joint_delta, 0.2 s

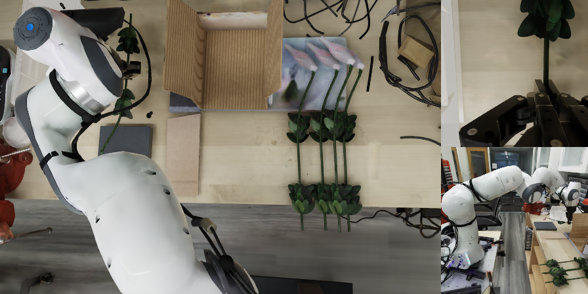R joints 15 69 23 -47 -27 118 -144, 742 348 53, 11 0 -99, -3 -100 0, 7. Camera 469 -8 865, 12 15 -98, 2 -99 -15

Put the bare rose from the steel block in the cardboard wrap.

R497486507496508476492499
